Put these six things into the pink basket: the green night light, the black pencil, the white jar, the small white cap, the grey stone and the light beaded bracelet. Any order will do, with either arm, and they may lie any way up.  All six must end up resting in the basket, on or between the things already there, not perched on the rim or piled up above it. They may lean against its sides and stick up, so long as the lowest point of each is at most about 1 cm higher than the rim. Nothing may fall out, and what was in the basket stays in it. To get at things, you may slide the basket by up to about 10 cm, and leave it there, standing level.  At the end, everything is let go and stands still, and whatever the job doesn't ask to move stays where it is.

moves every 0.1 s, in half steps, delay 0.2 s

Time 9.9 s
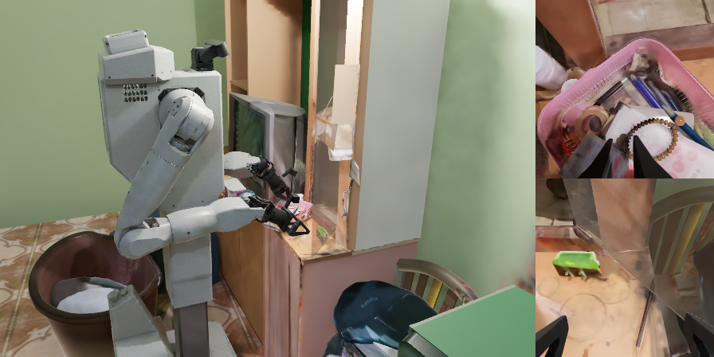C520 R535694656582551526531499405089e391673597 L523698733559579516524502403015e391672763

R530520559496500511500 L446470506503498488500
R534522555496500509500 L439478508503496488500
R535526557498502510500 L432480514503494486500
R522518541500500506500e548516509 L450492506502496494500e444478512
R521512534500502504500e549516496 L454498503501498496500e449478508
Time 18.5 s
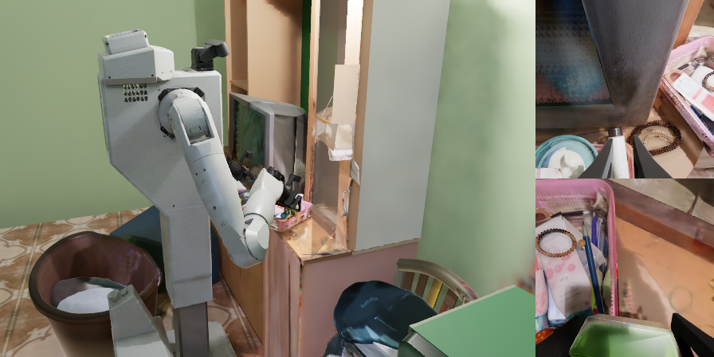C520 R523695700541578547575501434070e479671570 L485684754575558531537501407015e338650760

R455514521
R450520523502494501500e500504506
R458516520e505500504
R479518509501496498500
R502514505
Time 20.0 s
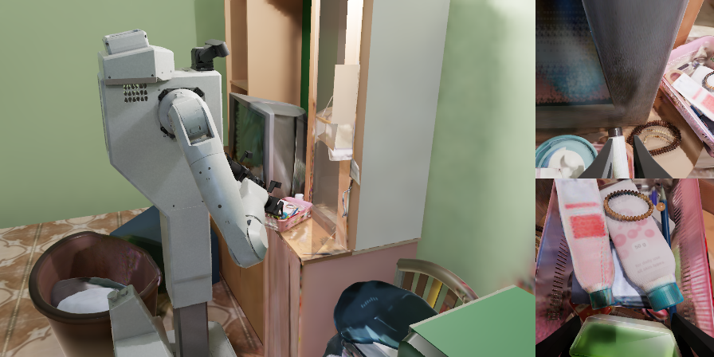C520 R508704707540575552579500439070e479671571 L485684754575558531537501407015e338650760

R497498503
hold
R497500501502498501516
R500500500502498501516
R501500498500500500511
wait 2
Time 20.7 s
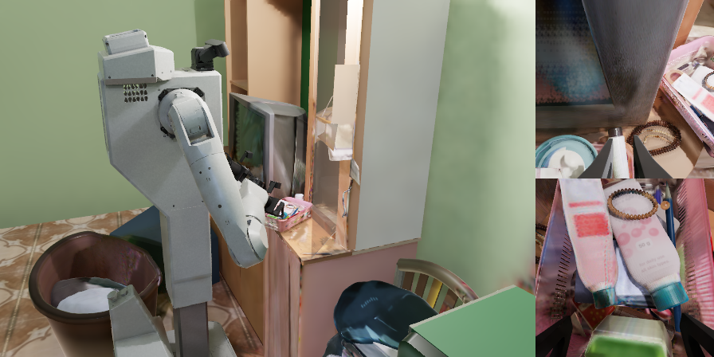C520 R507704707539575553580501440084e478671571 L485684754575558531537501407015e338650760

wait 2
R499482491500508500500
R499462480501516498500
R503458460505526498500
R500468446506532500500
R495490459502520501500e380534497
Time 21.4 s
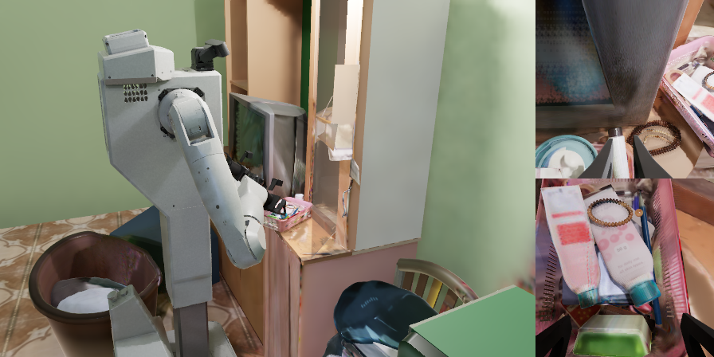C520 R510699704546574549574499433084e475672570 L485684754575558531537501407015e338650760

R503498445500526500495e353536501
R504498431504534501495e333532504
R503502439502530501490e364520501
R513506423503536499490e365512498
R516512416503538499490e370504497
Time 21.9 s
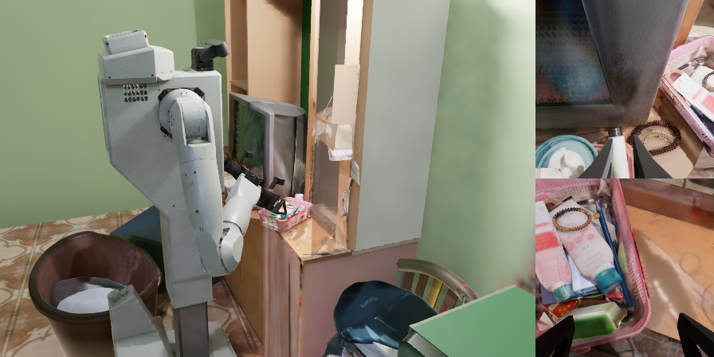C520 R513695695555572542561500421078e455677569 L485684754575558531537501407015e338650760

R510514426502532501490e396500497
R512516427502530501490e397498504
R514518432502528501490
R512518442503524499490
R518518445503522499490e423496519
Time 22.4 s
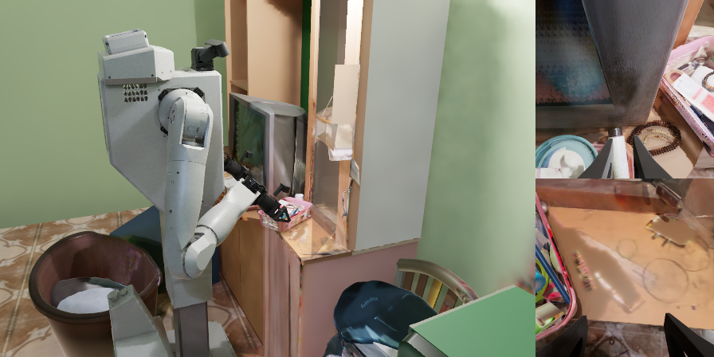C520 R519697677566570527538500407057e431678569 L485684754575558531537501407015e338650760

R529520434499524497490e414498532
R522526434502528501490e413498539
R512536449505522504490
R521532448502520501490
R528524451499516497492e453500537
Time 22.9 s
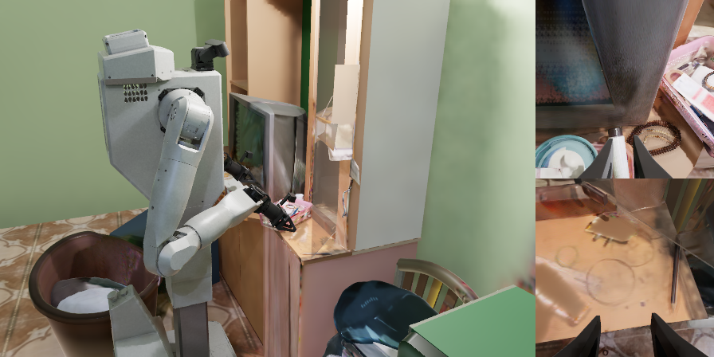C520 R525701661572568513517501402037e415677574 L485684754575558531537501407015e338650760

R521518463501512498500e444500553
R509524478502510501500e446502558
R500530494503504503500
R507522492501504503500
R512514486e482502534
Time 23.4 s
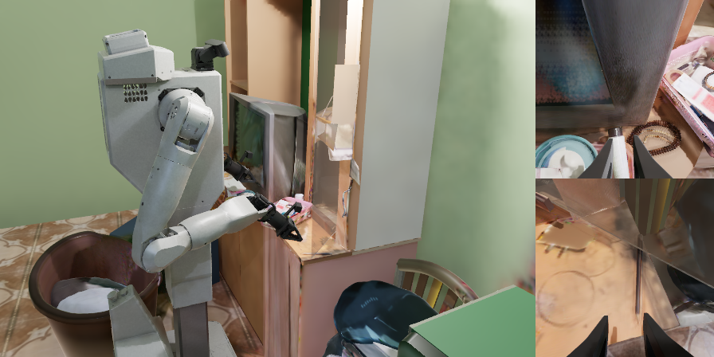C520 R531706652575566505506501400027e406677582 L485684754575558531537501407015e338650760

R512510492501504498500e477502542
R505512498
R499516502
R507512492499502502500e488500523
R508508490e486500529
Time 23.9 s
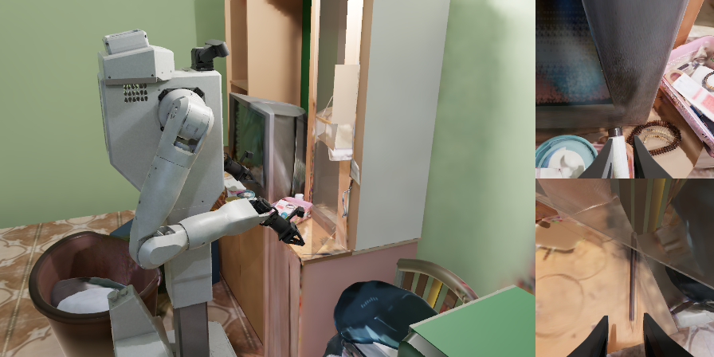C520 R533709650575566503503501400027e403677588 L485684754575558531537501407015e338650760

R501506498
R494504510
R497502501
hold
hold
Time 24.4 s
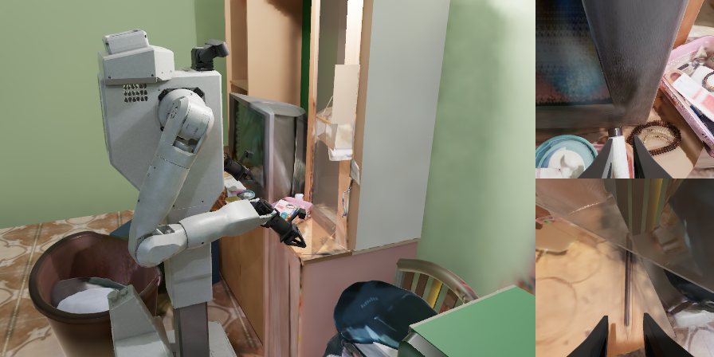C520 R535710649575566502502501400027e402678591 L485684754575558531537501407015e338650760

R507516499
R515530500
R522534500
R525524501e512508518
R523516501e508506518
R515514500
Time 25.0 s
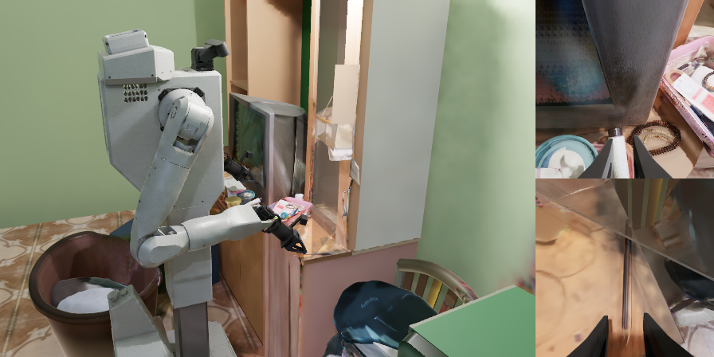C520 R536717648574568502503500400027e403678591 L485684754575558531537501407015e338650760

R508512507
R507510505
R505512504
R500500500
R500500500
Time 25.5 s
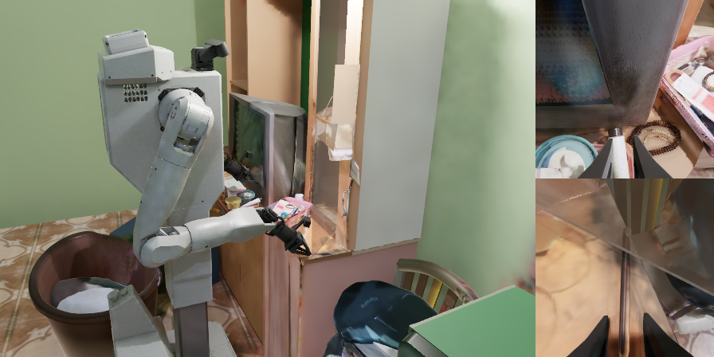C520 R540718648575566502502501400027e405679593 L485684754575558531537501407015e338650760

R497504501
hold
hold
R502504501500500500495
R499506502500500500495
R499508502500500500490
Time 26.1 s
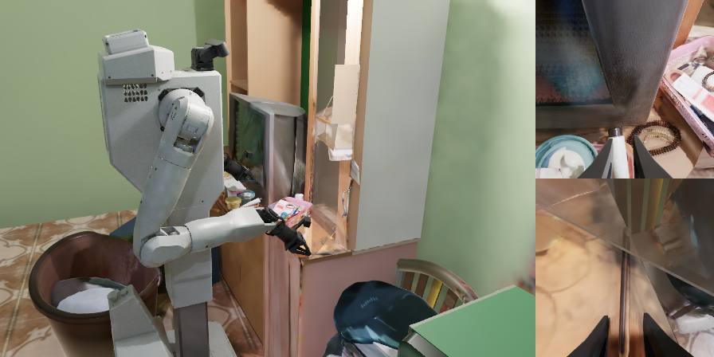C520 R539718648575567502502501400026e405679593 L485684754575558531537501407015e338650760

R500508500498500499490
R500508496497502501491
R500508494497502501494
R483486500497502501495
R466464510497502501495
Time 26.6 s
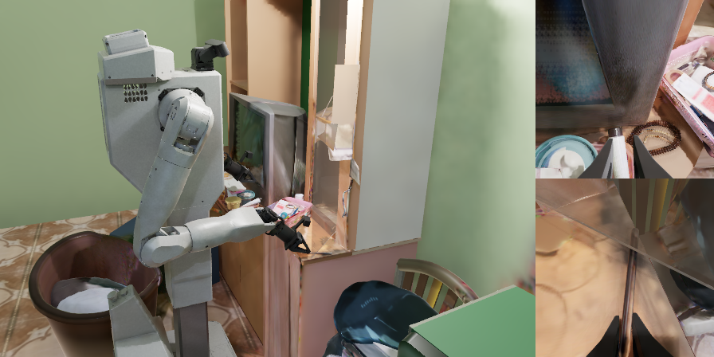C520 R539718650575566504503502400009e404679593 L485684754575558531537501407015e338650760

R470470510497502501495
R485486511502500501495
R499498497500500500505
R504496495
R503496497
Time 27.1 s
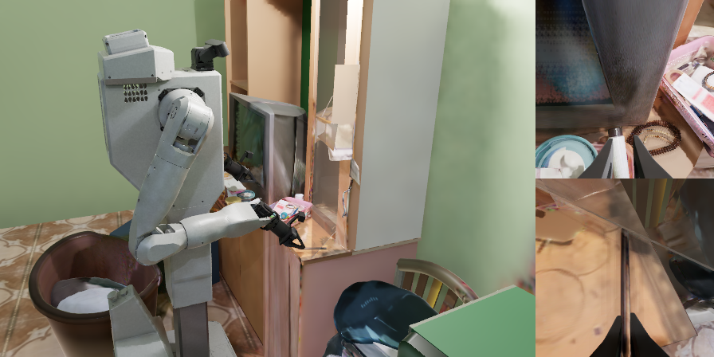C520 R534714652574567503502501400007e401678595 L485684754575558531537501407015e338650760

R503496499
hold
R487494516500486506500
R472494532499472514500
R470484548499464513500
R474478554499464508500
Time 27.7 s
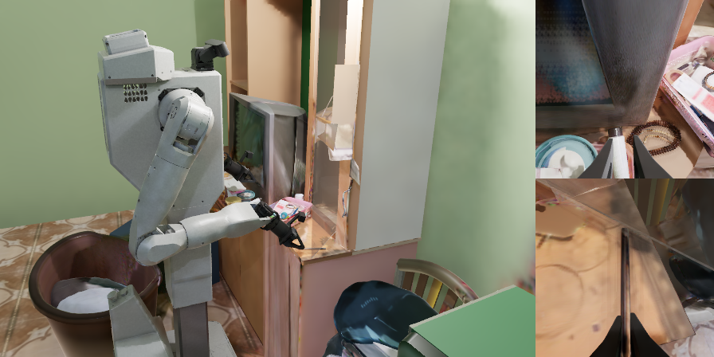C520 R533714653572570506508500400007e402678593 L485684754575558531537501407015e338650760

R480472561499462504500
R483468564500462500500e568504437
R493476538501476498500e558502446
R498476538500476496500
R496474548498472495500
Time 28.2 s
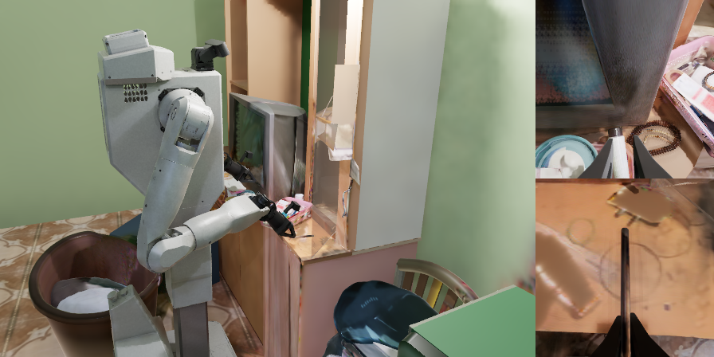C520 R525709668561574528538502408007e411678582 L485684754575558531537501407015e338650760

R487478553503476497500
R495474550504478495500e572500466
R496474554502474494500e591500461
R493478551501472496500
R507472546501476492500
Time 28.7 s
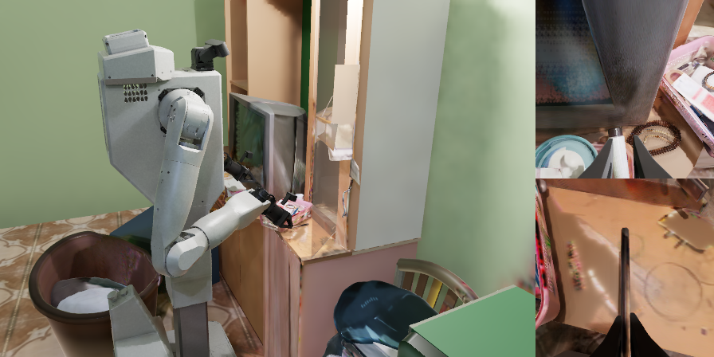C520 R522705680556572541557503418007e424679575 L485684754575558531537501407015e338650760

R498474559502474494500
R483480564503474499500e585496491
R496480559501478496500e593494494
R504480560501476492500
R504480560503476493500
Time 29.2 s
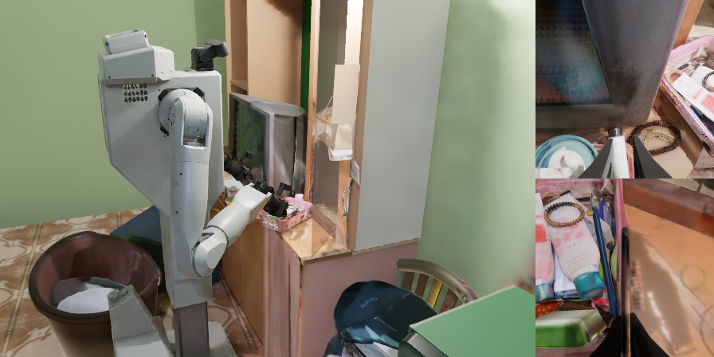C520 R518700695546570555575503433007e443679571 L485684754575558531537501407015e338650760

R494486569503476497500
R491494565503478499500e584492521
R497500557501482498500e583488518
R505494547501484496500
R517492522500494496500
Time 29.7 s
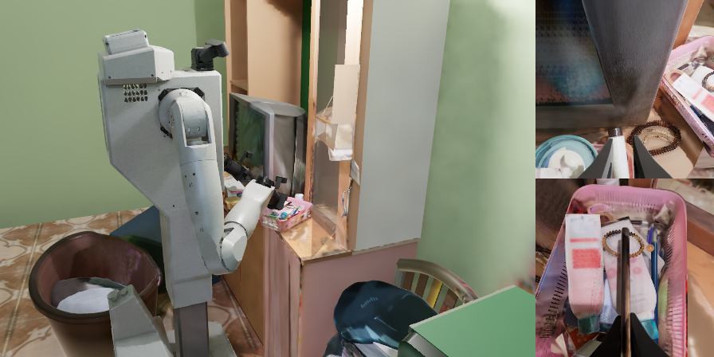C520 R514698711534568565587503450007e460678574 L485684754575558531537501407015e338650760

R507504516498496499500
R491518516e539488500
R491520518499494502500e548484500
R507508514
R526502506498500495500
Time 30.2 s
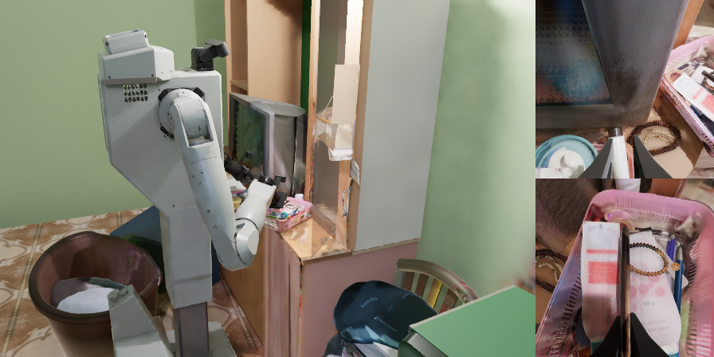C520 R512701717529569566590503457007e471676577 L485684754575558531537501407015e338650760

R505510509e533490504
R494512510e536486502
R497508512499496502500
R516502504
R510500502
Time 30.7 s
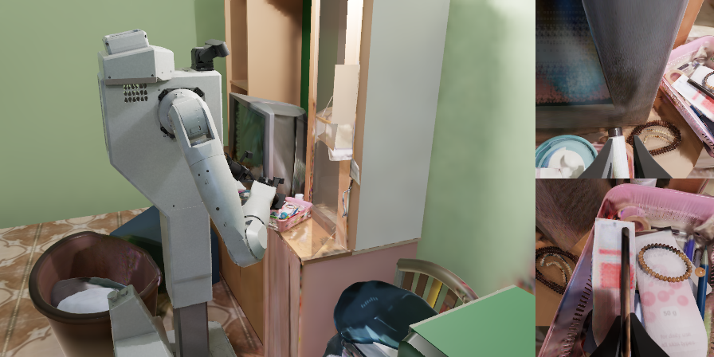C520 R512703720528569566591503459007e478674577 L485684754575558531537501407015e338650760

Re514494497
Re512494498
hold
R506496500
hold
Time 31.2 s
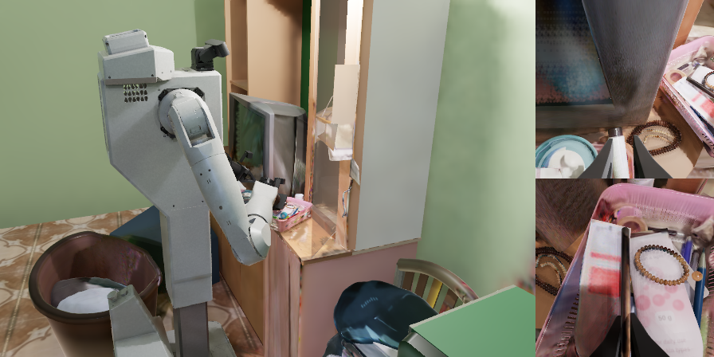C520 R514703720528570566591502459007e481673577 L485684754575558531537501407015e338650760

hold
hold
hold
hold
hold
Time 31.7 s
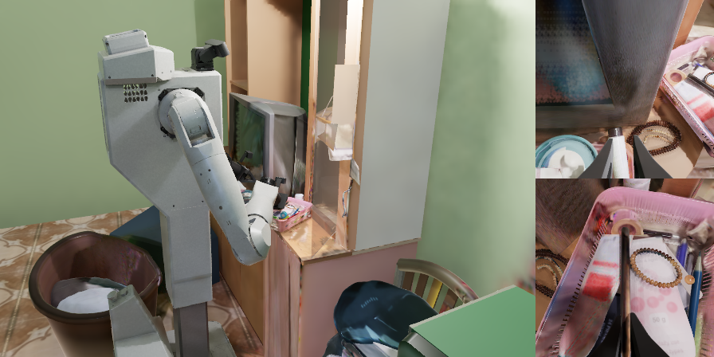C520 R514703720528569566591502459007e481673577 L485684754575558531537501407015e338650760

R500500500500500500514
R500500500500500500512
R500500500500500500508
hold
hold
hold
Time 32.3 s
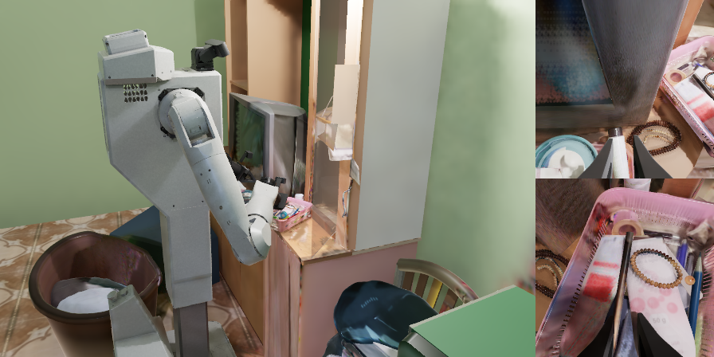C520 R514703720528569566591502459018e481673578 L485684754575558531537501407015e338650760

R503484499500504500500
R508466497499506502500
R528458490497514507514e511498511
R543458483494522510514e514498514
R554476478494520510508
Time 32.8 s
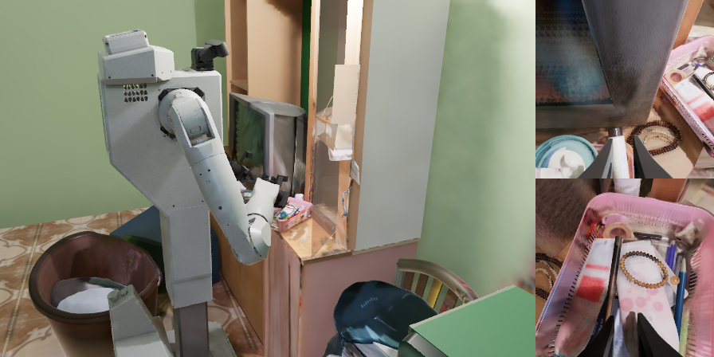C520 R517699719530571564589502455021e481673578 L485684754575558531537501407015e338650760

R559486483498516506500
R541502484498512506500e527486498
R527508485497510507500e535480493
R518500492499504504500
R534498490499506497495
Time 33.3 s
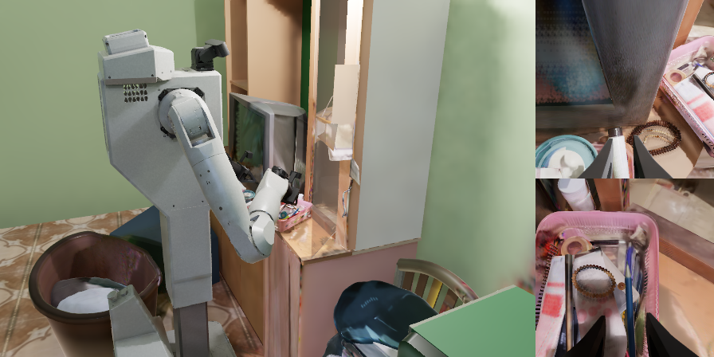C520 R526696715533576557581508442031e484672580 L485684754575558531537501407015e338650760

R522506494498504499495e533478492
R516512493499504502495e541474489
R520506493
R536498491499506497500
R519506495
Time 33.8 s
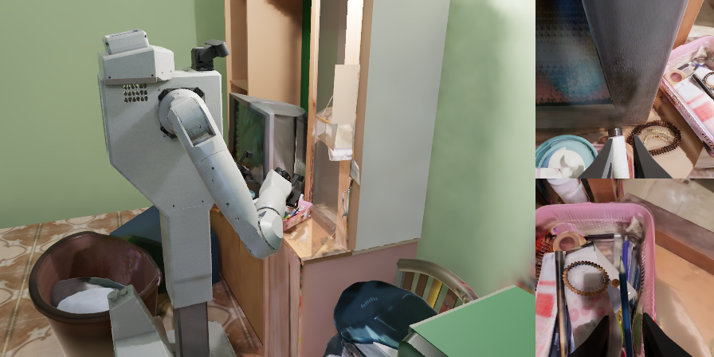C520 R530698713533577555579509440025e491668578 L485684754575558531537501407015e338650760

R510510497499502502500e530480495
R504508500e535474493
R512496498
R526486495500504496500
R507498499
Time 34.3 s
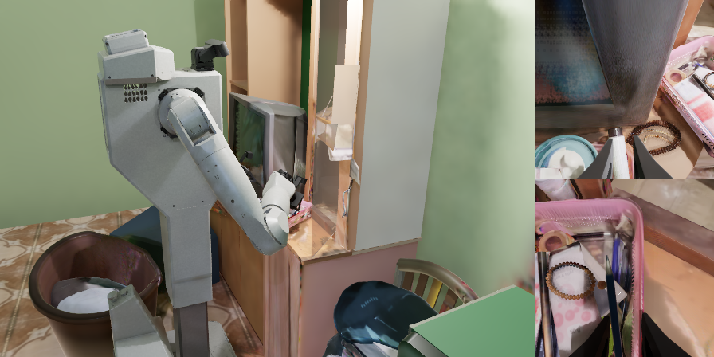C520 R532700712533578554578510438025e496664577 L485684754575558531537501407015e338650760

hold
R496504500
hold
hold
hold
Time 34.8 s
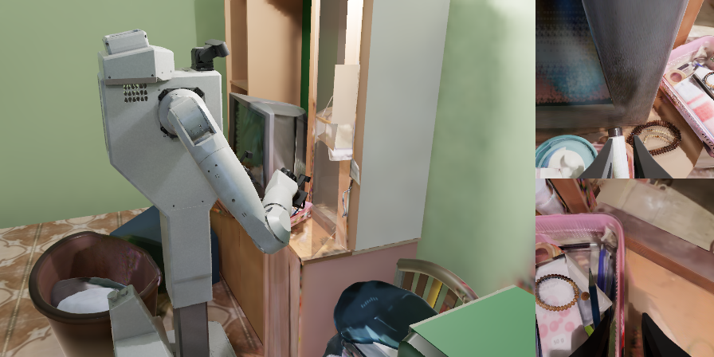C520 R536698712535577553577508437025e497663577 L485684754575558531537501407015e338650760

R504514510505502498500
R510528519509502495500
R509538516506502496500
R506536513
R506524511e508498507
R507516509e510494506
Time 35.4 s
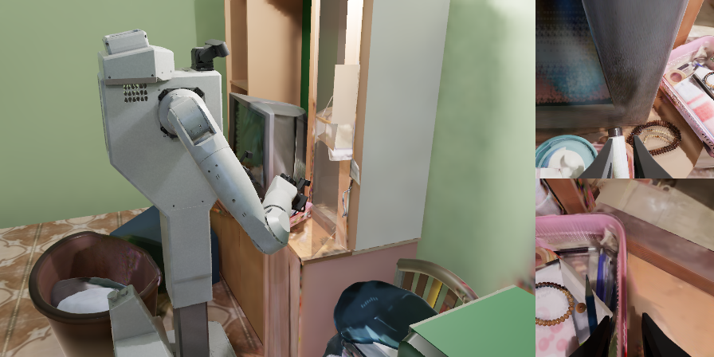C520 R537704714537574555577509436025e496664578 L485684754575558531537501407015e338650760

R507506505
R512496503
R506496500501500496494
R504498501501500498494
R504498501501500498488
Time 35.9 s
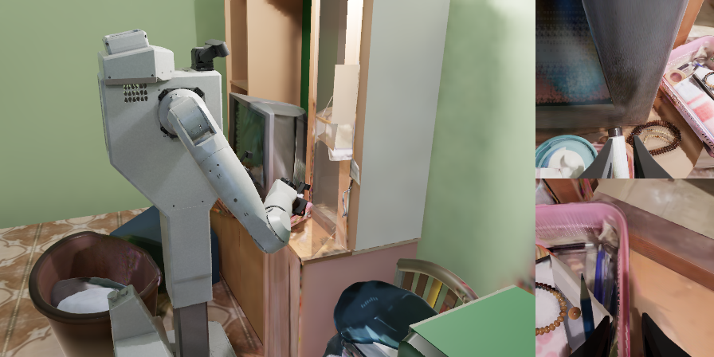C520 R537708716537575555577509436023e497664579 L485684754575558531537501407015e338650760

R502498501500500500490
R502498501500500500492
R505498498501502498495
R505498498501502498495
R503500499499500497495
